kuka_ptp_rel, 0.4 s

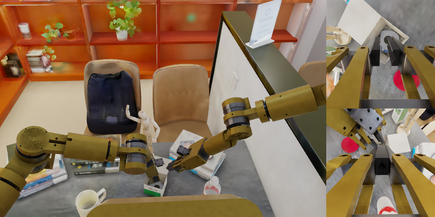R joints -134 -84 138 -100 111 30 36, 468 -53 223, 34 44 -83, 86 -51 8, 0. L joints -5 95 26 -68 -85 59 -20, 502 7 114, 31 -15 -94, -92 -32 -25, 14. Camera -111 15 1014, 76 -4 -65, -5 -100 1

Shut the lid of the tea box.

L: PTP_REL {A1 -0.47, A2 -0.21, A3 -0.30, A4 -0.44, A5 -0.22, A6 0.37, A7 0.00}
L: GRIP(15.2)
